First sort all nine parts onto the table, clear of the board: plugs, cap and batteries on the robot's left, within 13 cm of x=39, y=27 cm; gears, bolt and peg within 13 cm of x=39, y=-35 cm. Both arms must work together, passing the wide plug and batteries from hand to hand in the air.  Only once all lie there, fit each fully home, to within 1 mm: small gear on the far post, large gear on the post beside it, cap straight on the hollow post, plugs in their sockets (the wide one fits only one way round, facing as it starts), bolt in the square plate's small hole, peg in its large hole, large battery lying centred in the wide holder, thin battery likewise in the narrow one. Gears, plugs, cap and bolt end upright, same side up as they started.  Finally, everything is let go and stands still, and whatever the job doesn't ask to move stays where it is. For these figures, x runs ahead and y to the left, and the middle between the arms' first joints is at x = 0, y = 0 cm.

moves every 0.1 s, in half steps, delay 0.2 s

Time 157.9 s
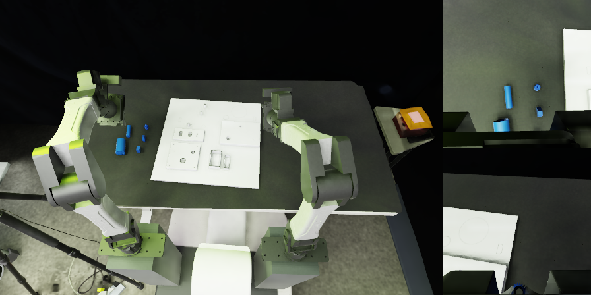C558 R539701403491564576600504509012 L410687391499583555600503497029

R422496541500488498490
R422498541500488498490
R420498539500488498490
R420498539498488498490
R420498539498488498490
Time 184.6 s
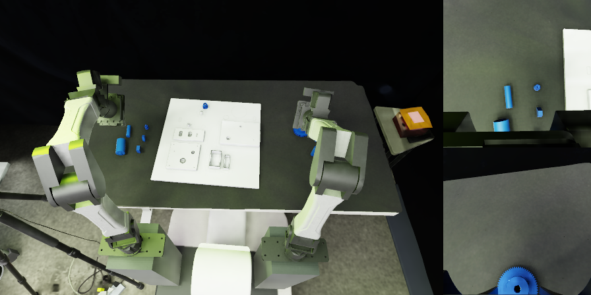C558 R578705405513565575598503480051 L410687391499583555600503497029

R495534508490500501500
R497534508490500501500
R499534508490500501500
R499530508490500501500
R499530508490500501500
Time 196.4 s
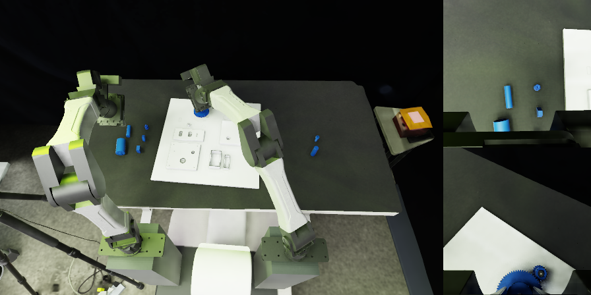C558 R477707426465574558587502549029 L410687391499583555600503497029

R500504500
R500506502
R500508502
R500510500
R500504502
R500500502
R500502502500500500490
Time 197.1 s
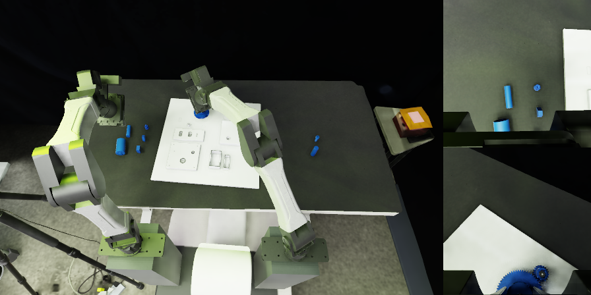C558 R477709426465574557587502549029 L410687391499583555600503497029

R500504502
R500502502498500500490
R498502504
R498498504
hold
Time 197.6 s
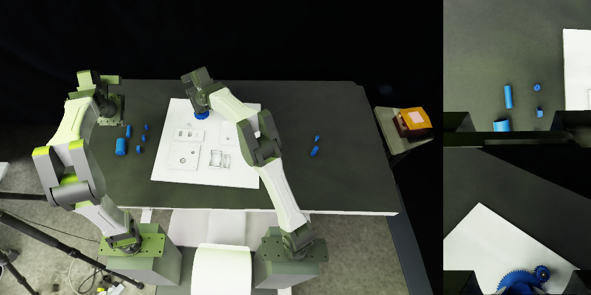C558 R477710426466575557587502549029 L410687391499583555600503497029

hold
hold
R500498502500500500518
R500498502500500500518
R500498502500500500517
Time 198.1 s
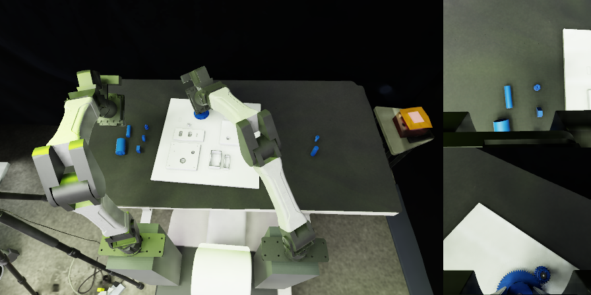C558 R477710426466575557587502549029 L410687391499583555600503497029

R500494502
R500490502
R500490502
R500490502
R500490502
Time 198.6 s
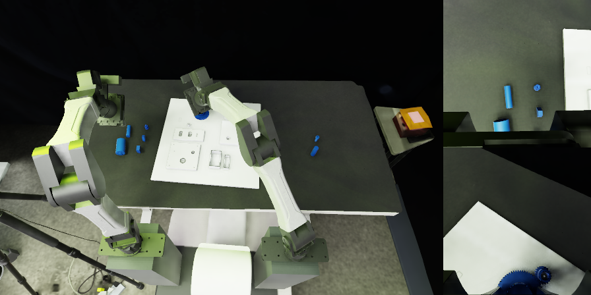C558 R477711427466576556587503549045 L410687391499583555600503497029

R500482502506500503500
R500472500510500505500
R500464498513500507500
R505454490511500507500
R505440490513500507500
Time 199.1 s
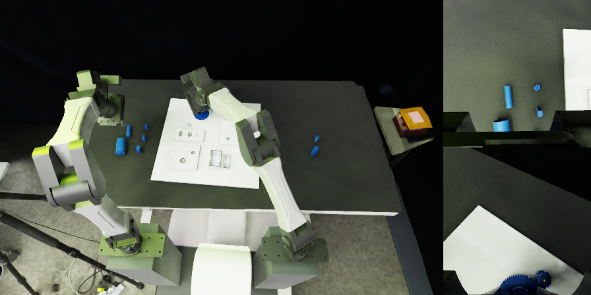C558 R476711428464573558587503549045 L410687391499583555600503497029

R505430492515500507500
R525420490511506507500
R545414488510512505500
R566424480508518505500
R585436476506522505500
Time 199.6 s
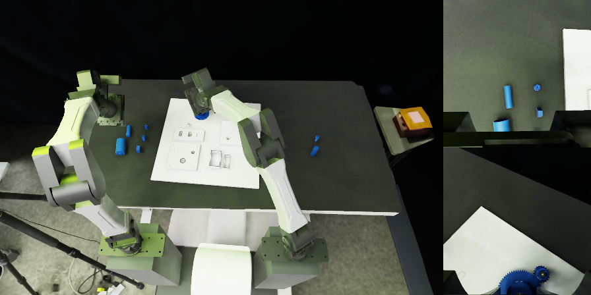C558 R478707425463571561587503549045 L410687391499583555600503497029

R592452478504524504500
R597462477504526502481
R595466474504526502481
R593466468502524500492
R568462480506520501509
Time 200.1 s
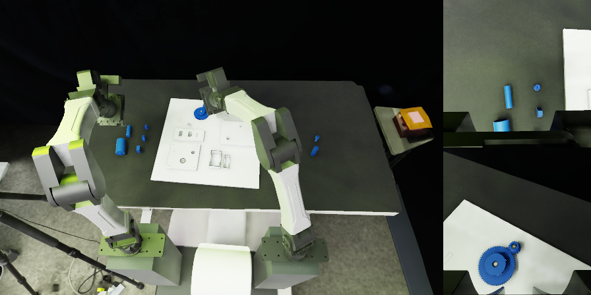C558 R493704420470572563592504539017 L410687391499583555600503497029

R570460480506520503500
R577464475506520503500
R591468468504524500500
R572468478506520501500
R572468478506520501500
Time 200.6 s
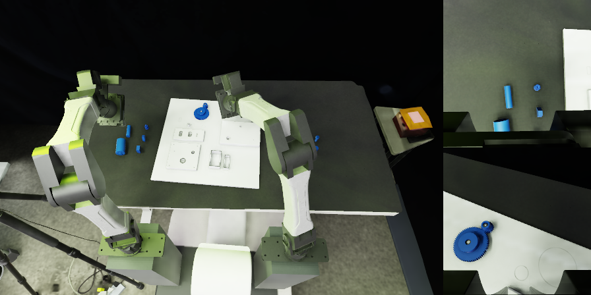C558 R507704415477574563596505529026 L410687391499583555600503497029

R577470473506520501500
R589472466504522500500
R572470476506520501500
R570472476506520501500
R575476471506520501500
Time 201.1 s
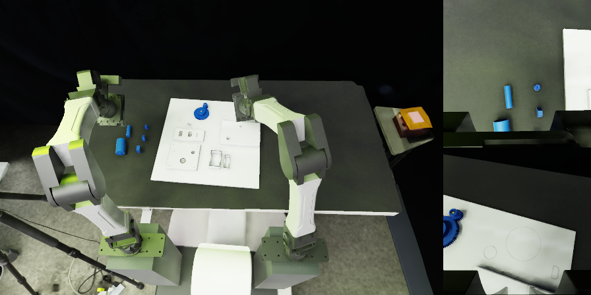C558 R522703410484575564598505518026 L410687391499583555600503497029

R586478464504522500500
R571476474506518501500
R569476474506518501500
R573478467504518498500
R584480461502520498500
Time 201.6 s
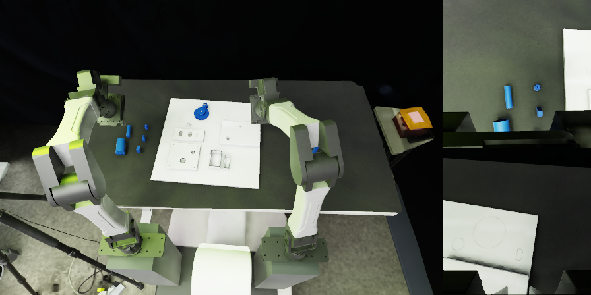C558 R535703406491576565600505508026 L410687391499583555600503497029

R567480470504518498500
R565482466502516498500
R572488458500516498500
R583488453500518498500
R568486462502514498500
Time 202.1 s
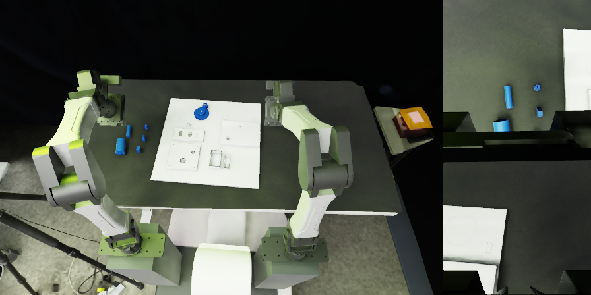C558 R548702402498576565600505497026 L410687391499583555600503497029

R564488462500514498500
R566490458500514498500
R577490453498514498500
R562488461500510498500
R560488463500510496500
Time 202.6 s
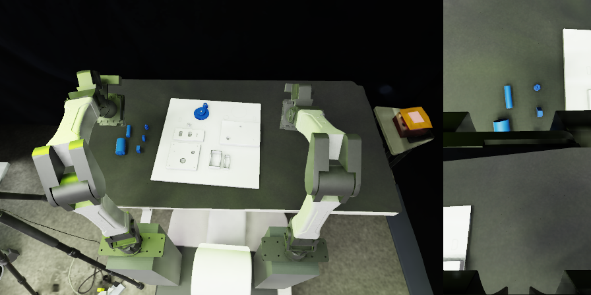C558 R564702397507578563598505483026 L410687391499583555600503497029

R562490457500510498500
R569492452498512498500
R558492459500510498500
R547494464500508496500
R537496467500506498500
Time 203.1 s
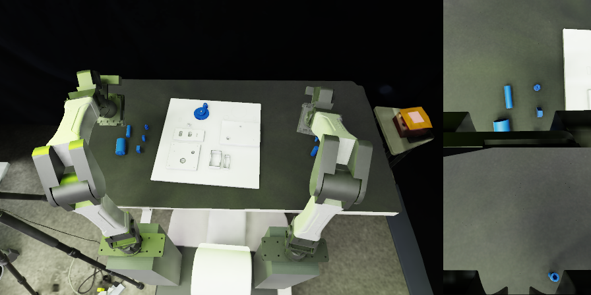C558 R579702392514579560596504472026 L410687391499583555600503497029

R537498469500506498500
R535498469500506498500
R527500472
R514500475500502498500
R508506483
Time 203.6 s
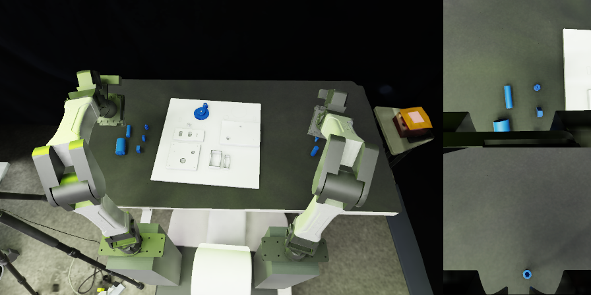C558 R587702389517579559594504467026 L410687391499583555600503497029

R505510486
R507514489500502498500
R509518489
R509526487
R507528485
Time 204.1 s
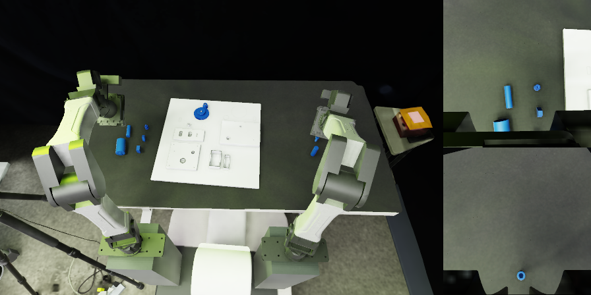C558 R588702389518578560594503467026 L410687391499583555600503497029

R504526482
R502520482
R501516484
R501516484
R501516484
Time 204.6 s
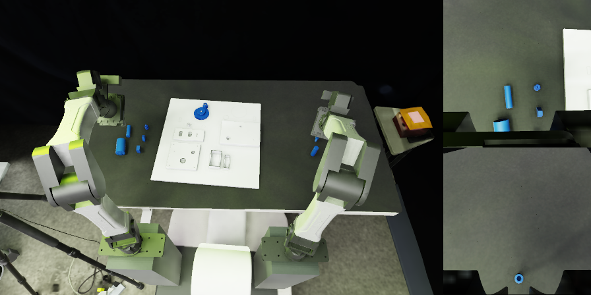C558 R589704390519578560594503466026 L410687391499583555600503497029

R501512486
R501504492
hold
R502496500
R502494500
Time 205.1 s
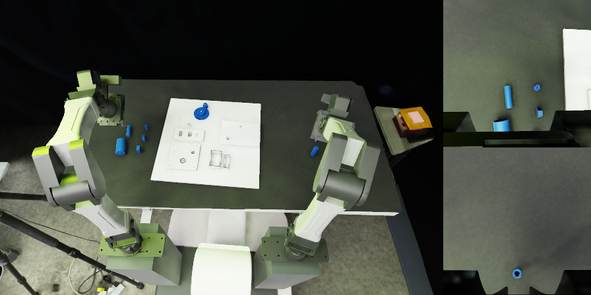C558 R589706387518579558594503466026 L410687391499583555600503497029

R502494500
R502494500
R500494502
R500494502
R500496500
R500496502
R500496500
R500496500
R500496500
R500496500
R500496500
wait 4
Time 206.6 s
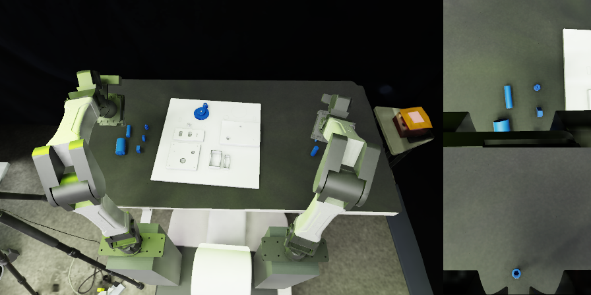C558 R589706388519579558594503466026 L410687391499583555600503497029

R501502516500500500505
R499502530500498500505
R501502532
R505508537498500502500
R503518532494500501500
R502528526492500503500
R498530520490498503500
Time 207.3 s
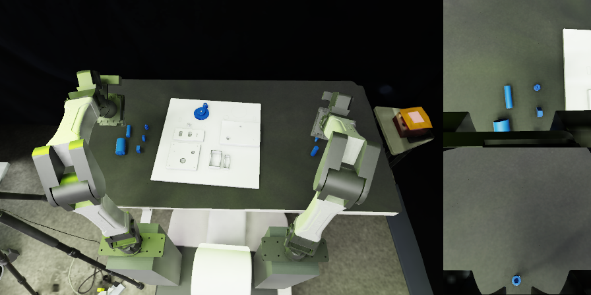C558 R590705391519578559594503466031 L410687391499583555600503497029

R497526516492498503500
R497524514492498503500
R495524512492498503500
R495522512492498503500
R495522512492498503500
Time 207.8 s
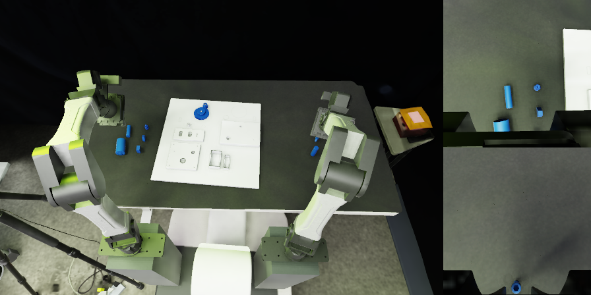C558 R590709391518581556594503466031 L410687391499583555600503497029

R495522512494498503500
R495518514494498501500
R495516514
R497514514
R495514514
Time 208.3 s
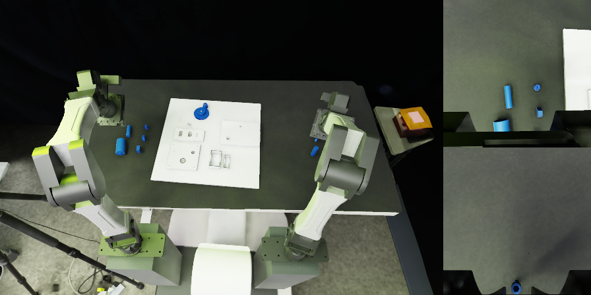C558 R590710391517582555594503466031 L410687391499583555600503497029

R495514512
R495512508
R497506506
R500500504
hold
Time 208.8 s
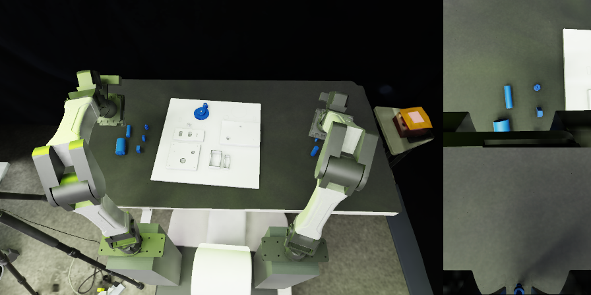C558 R590712392516583553594503467031 L410687391499583555600503497029

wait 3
R506500499
R510500497
R508500497500502500469
R508500497500502500469
R508502497500502500484
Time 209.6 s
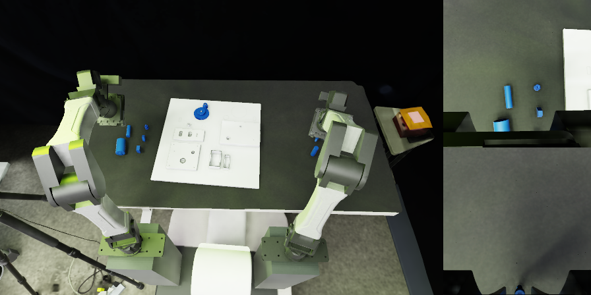C558 R590712393516583553594503467016 L410687391499583555600503497029

R508500497500502500491
R506502497500502500491
R504502498500500500491
R496476500500496500491
R490450501500492500491
R466420503502482498491
R445396507508474497491
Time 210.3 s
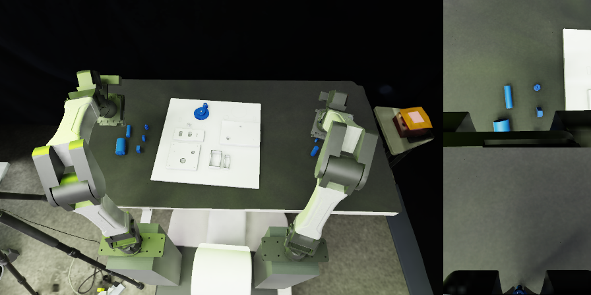C558 R589711391515585550594502467009 L410687391499583555600503497029

R423404509512470497491
R408424514516470497491
R403450503512472499491
R400472491506472501491
R402484479502474502491
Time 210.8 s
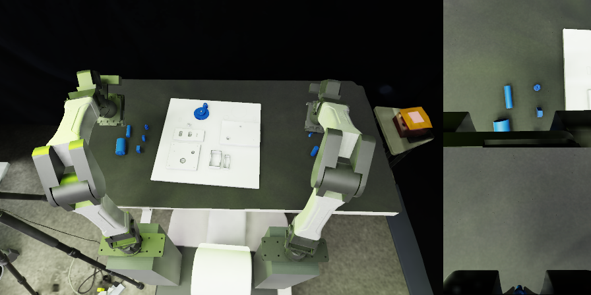C558 R577699392509584553598500482009 L410687391499583555600503497029

R402492473500476502491
R434494476500484502491
R434494476500484502491
R426492475502484502491
R408492472502480504491
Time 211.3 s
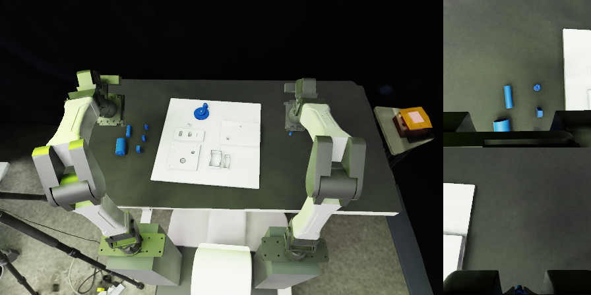C558 R560698392501584554600500497009 L410687391499583555600503497029

R432492476502486504491
R438492476500488502491
R430492476500486502491
R412492474500482502491
R436490478502488502491
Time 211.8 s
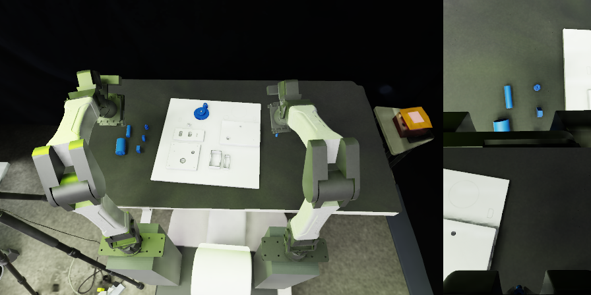C558 R546698389494585552599501511009 L410687391499583555600503497029

R440490478502490502491
R436490480502488502491
R416490478502484502491
R437490482502488502491
R439490486502490502491
